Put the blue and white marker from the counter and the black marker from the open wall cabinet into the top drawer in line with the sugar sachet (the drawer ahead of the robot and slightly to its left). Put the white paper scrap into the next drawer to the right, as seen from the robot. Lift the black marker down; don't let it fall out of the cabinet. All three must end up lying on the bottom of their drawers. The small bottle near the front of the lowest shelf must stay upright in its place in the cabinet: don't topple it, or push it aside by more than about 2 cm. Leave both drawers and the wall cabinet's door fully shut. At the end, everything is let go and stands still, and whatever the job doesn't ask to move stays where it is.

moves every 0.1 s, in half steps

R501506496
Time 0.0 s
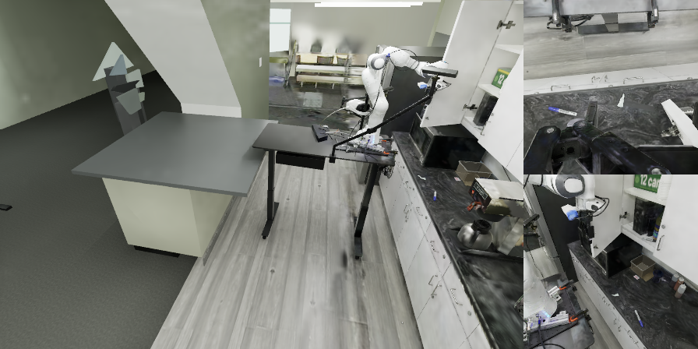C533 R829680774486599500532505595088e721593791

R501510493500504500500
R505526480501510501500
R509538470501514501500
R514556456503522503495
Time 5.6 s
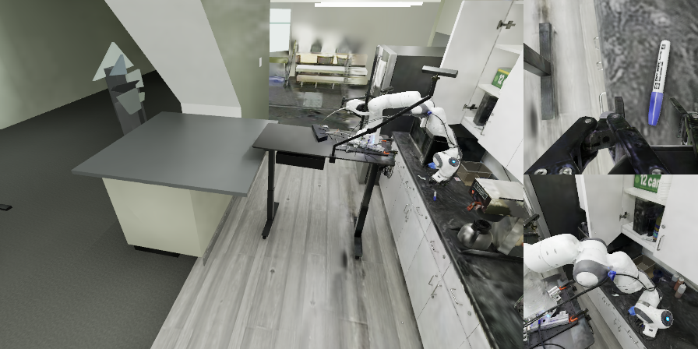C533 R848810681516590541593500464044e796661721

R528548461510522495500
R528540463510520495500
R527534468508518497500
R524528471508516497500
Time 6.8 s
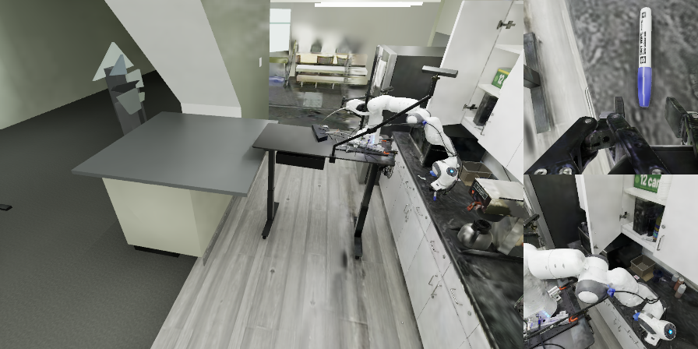C533 R851821673523588542588500452044e793678718

R514498494506506497500
R513496495506506497500
R513494495506506497500
R511494497506506497500
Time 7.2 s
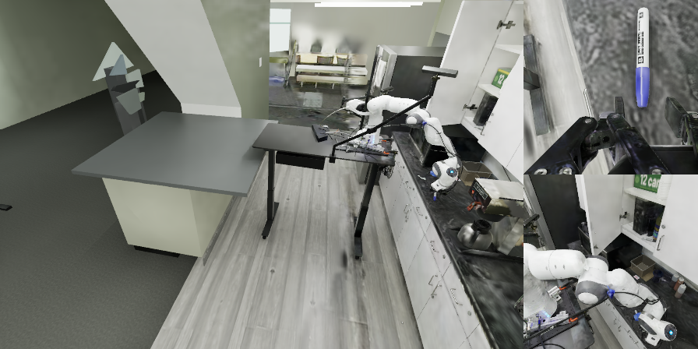C533 R851821673524587543587500451044e793680718

R508496497504506498500
R506500497
hold
hold
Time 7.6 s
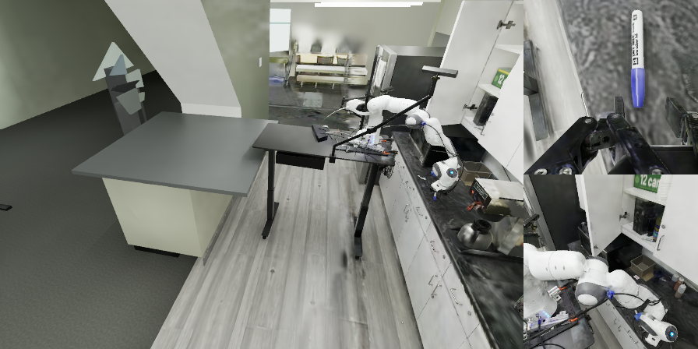C533 R852821672525587543586501449044e792681718

hold
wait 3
R502504504
R505508507
R511524515
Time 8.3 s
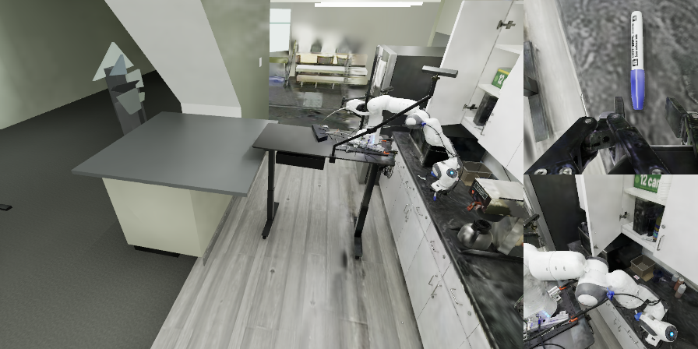C533 R853821673525586544586501449044e792681718

R517540523
R524556530
R527570533
R528568529
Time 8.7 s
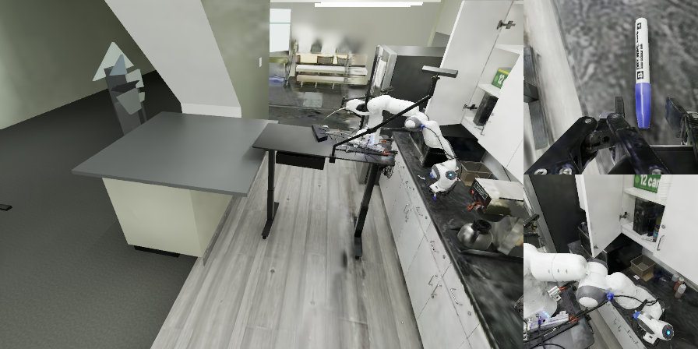C533 R855828678525585546586502449044e793687719

R526564522494502500500
R522550509492502500500
R516538501492502500500
R511524494493502499500
